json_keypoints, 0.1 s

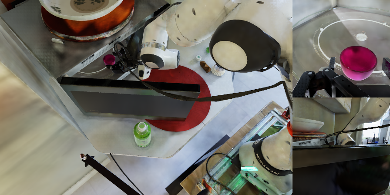R 746 172 89, 78 51 -36, 55 -84 0, 79. Camera 191 410 826, 34 -29 -89, -64 -77 0
{"arm": {"points": [652.0, 110.6, 132.0, 718.4, 213.3, 88.4, 772.9, 130.1, 88.7]}}

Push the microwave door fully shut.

{"arm": {"points": [649.8, 109.9, 134.7, 716.5, 212.5, 91.1, 770.8, 129.0, 91.6]}}
